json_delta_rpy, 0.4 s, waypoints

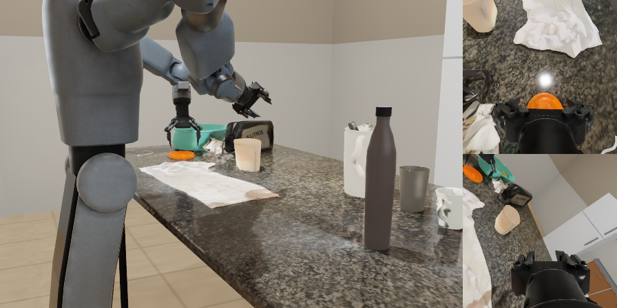R 438 -109 228, 78 52 -34, 56 -36 74, 44. L 413 455 43, -9 -33 -94, -97 25 0, 102. Camera -231 -1257 331, 44 88 -17, 90 -44 0

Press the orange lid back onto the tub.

{"left": {"position": {"x": 5.4, "y": 65.8, "z": 11.9}, "rotation": {"roll": 0.4, "pitch": -0.2, "yaw": 1.1}, "grip": 1.00}}
